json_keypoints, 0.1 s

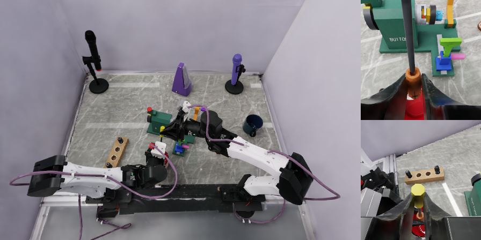R 196 53 280, 21 98 -8, 94 -22 -27, 16. L 166 74 154, 94 -25 -24, -27 -96 -4, 22. Camera -165 17 978, 51 -4 -86, -2 -100 3
{"right": {"points": [171.8, -64.2, 289.1, 179.8, 56.7, 284.7, 213.1, 48.9, 275.1]}, "left": {"points": [52.9, 103.4, 183.2, 159.9, 53.4, 153.5, 171.1, 93.8, 155.2]}}

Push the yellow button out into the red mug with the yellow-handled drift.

{"right": {"points": [171.1, -63.2, 284.3, 186.3, 56.0, 277.7, 205.1, 51.7, 272.2]}, "left": {"points": [52.8, 103.3, 183.3, 162.8, 63.8, 154.1, 168.1, 83.1, 154.8]}}
